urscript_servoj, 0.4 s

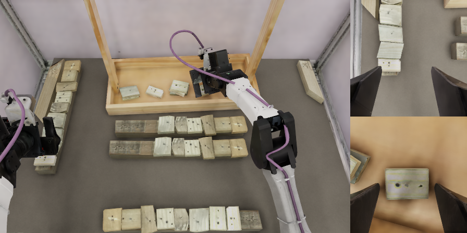R joints 18 150 132 -30 -1 -2, 608 -106 27, 61 23 -75, 34 -94 -1, 85. L joints 22 63 52 -31 15 13, 304 386 196, 76 2 -65, 2 -100 0, 80. Camera -20 6 875, 51 1 -86, 1 -100 -1
servoj([0.3137, 2.6259, 2.3111, -0.5157, -0.0198, -0.0331]) # right
rq_move(7) # right
servoj([0.3774, 1.0934, 0.9161, -0.5329, 0.2705, 0.2290]) # left
rq_move(23) # left

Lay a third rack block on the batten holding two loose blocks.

servoj([0.3134, 2.6379, 2.3280, -0.5045, -0.0278, -0.0530]) # right
rq_move(21) # left
